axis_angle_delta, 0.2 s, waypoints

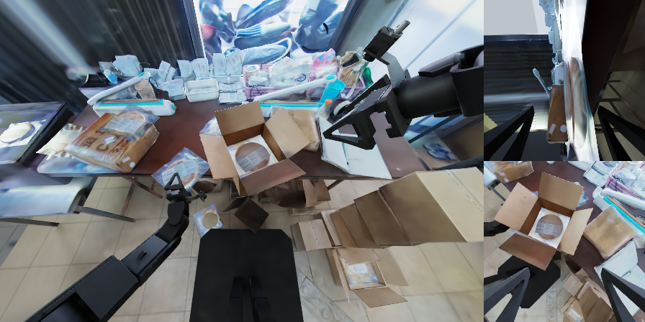R 439 -180 376, 40 42 -82, 72 -69 -1, 100. L 450 291 18, 97 21 -6, -7 1 -100, 89. Base. Camera 219 23 588, 50 1 -87, 1 -100 0

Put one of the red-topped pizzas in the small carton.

right position: 0.0 0.0 0.0; rotation: 0.58 -0.02 0.81 0.2; gripper: 10.0
left position: 1.2 0.2 0.1; gripper: 9.0
base: 0.0 0.0 0.0
